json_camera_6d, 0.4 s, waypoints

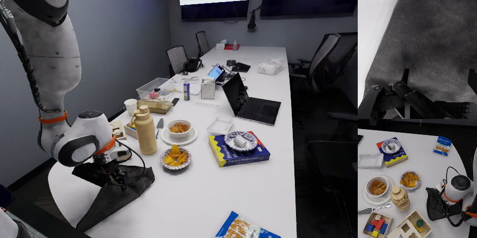R -255 277 719, 5 86 51, -90 -18 39, 80. Camera 620, -6 -85 -52
{"arm": {"position": [-0.255, 0.277, 0.719], "rotation": [-0.430, 0.481, -0.764, -0.901, -0.181, 0.394], "gripper": 0.080}}

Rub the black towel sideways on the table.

{"arm": {"position": [-0.253, 0.277, 0.719], "rotation": [-0.420, 0.484, -0.768, -0.906, -0.173, 0.386], "gripper": 0.080}}
